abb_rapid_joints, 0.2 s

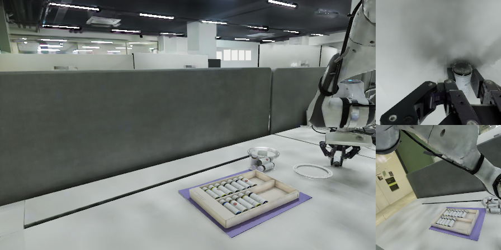R joints -23 58 -18 -94 27 164 4, 528 -494 18, 13 -26 -96, 87 49 -2, 22. Camera 143 496 390, 80 -55 -23, -57 -82 -2
MoveAbsJ [-23.3,58.5,-18.1,-94.4,26.5,164.1,4.3], vmax, fine, tool0;
g_MoveTo 22.3;

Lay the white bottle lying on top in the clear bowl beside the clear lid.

MoveAbsJ [-24.3,60.7,-17.1,-90.5,26.4,164.0,4.0], vmax, fine, tool0;
g_MoveTo 0.0;
